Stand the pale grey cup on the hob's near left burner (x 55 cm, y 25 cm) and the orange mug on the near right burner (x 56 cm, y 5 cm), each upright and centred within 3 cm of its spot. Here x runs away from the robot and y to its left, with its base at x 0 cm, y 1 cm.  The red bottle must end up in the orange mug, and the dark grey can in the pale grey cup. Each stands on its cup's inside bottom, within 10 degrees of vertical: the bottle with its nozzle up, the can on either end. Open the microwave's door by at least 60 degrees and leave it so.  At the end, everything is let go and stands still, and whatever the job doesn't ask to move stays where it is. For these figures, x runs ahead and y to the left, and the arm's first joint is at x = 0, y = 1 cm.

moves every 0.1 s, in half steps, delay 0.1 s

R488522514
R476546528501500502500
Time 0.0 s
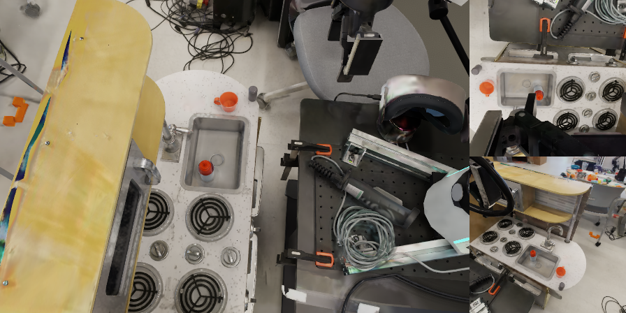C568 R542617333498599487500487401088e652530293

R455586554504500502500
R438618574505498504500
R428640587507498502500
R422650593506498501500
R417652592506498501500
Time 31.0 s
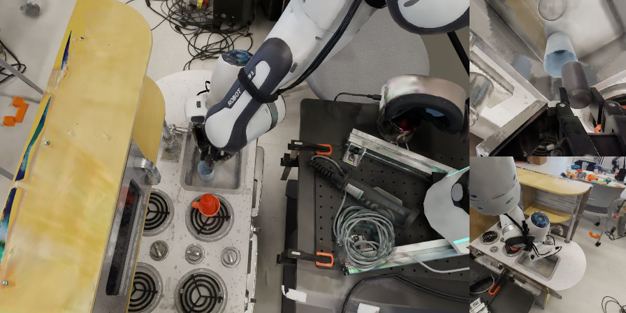C568 R482724335478594475575500434028e563574336

R476512501497506502490
R480512500
R485510496
R489506496
R493502498
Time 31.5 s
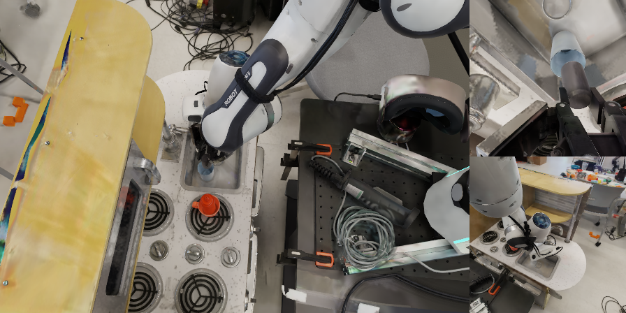C568 R479725335477594475574500432028e563576337

hold
R501496502
R504496502
R506496501
R506496501
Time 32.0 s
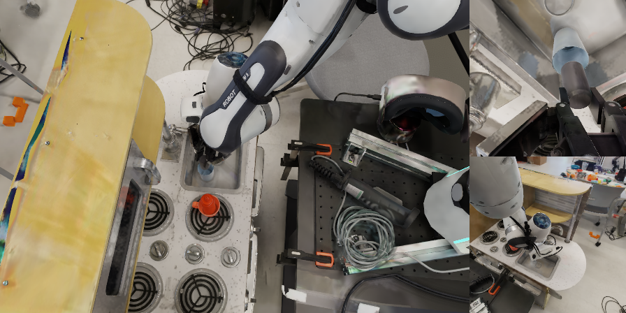C568 R478726335476594475573500432028e562577337

R506496501
R506496501
R504498499
R506498498
R505498496
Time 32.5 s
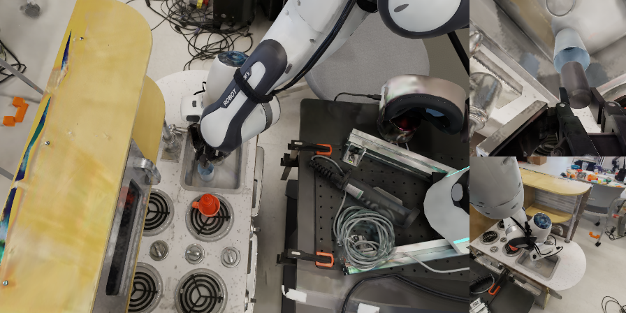C568 R478725336476594475574500432028e563577338

R505498496
R504498499
R503496500
R503496500
R501496502
R501496502
R495518504
R486540505
R486558505
R486572505
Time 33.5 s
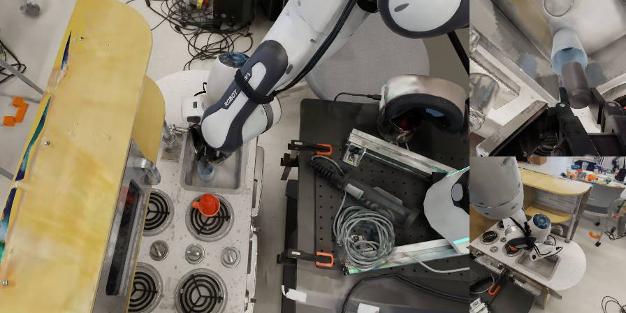C568 R479726335477594474574500432028e562577338

R490570507
R494564505
R494552505
R492542506
R489532508
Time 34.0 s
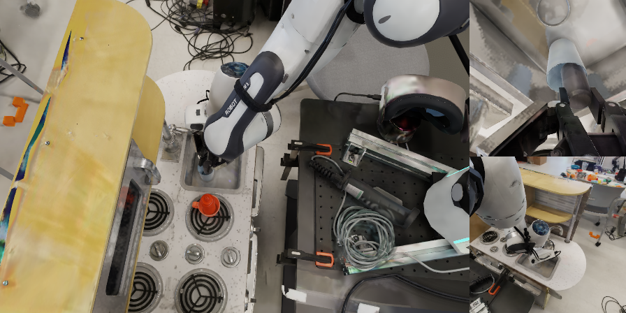C568 R480734334477594474573499432028e561583339

R487526510
R487522510
R489522508
R490520507
R494518505
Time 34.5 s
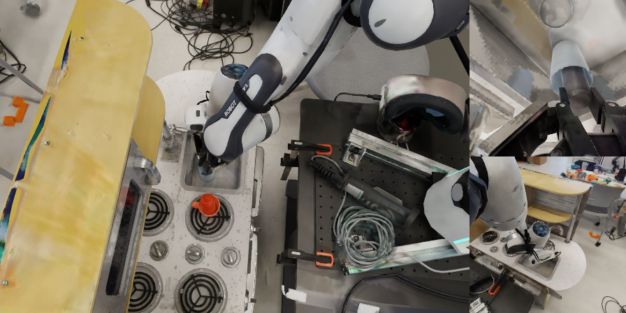C568 R480735335477594474573499432027e561585339

R497512502
R497504500
hold
R499494498
R502494499
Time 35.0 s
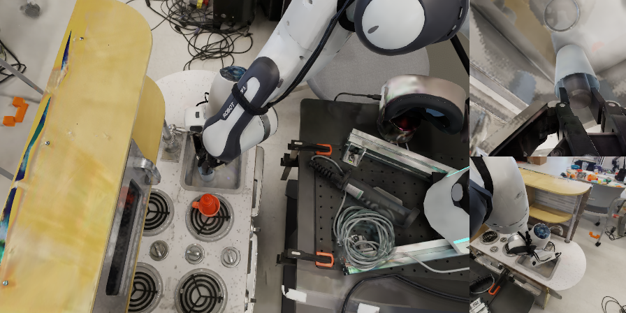C568 R479738335476594474574500432027e560588340

R503496500
R506496501
R504494502
R503494500
R502494499
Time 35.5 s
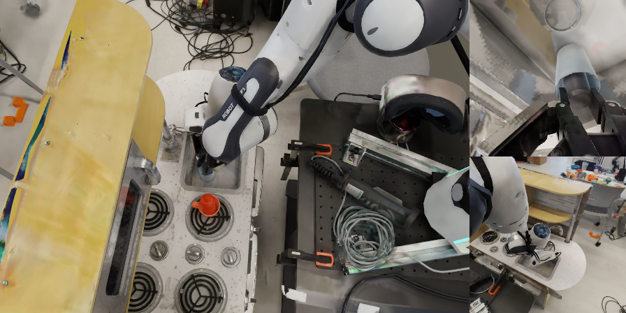C568 R479738336476594475574500433027e560588339

R503494498
R503494498499500498538
R503494498499500498538
R505496496499500498538
R505498496499500498529
R506498495499500498520
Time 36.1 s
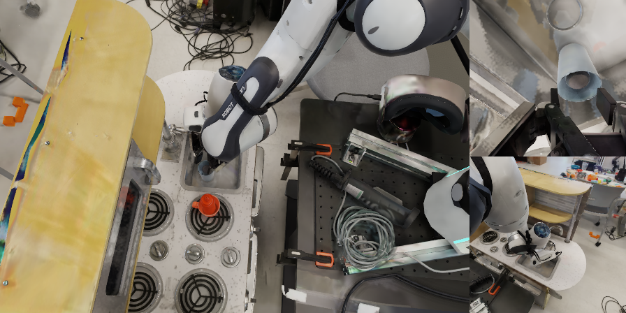C568 R478737336476594475574501433055e560587339

R505500496499500498510
R505498496
R502500499
R496514501
R487530502
